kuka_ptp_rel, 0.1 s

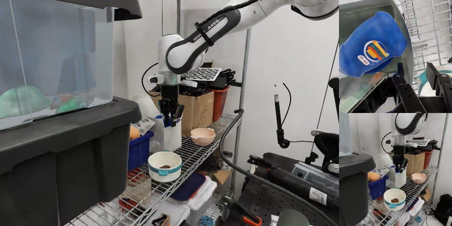R joints -29 45 30 -91 -28 128 -70, 690 -49 152, -1 -1 -100, -99 16 1, 37. Camera 185 579 453, 60 -74 -30, -78 -63 0

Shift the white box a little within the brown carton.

PTP_REL {A1 0.11, A2 0.29, A3 -0.18, A4 0.00, A5 -0.11, A6 0.31, A7 0.06}
GRIP(37.5)
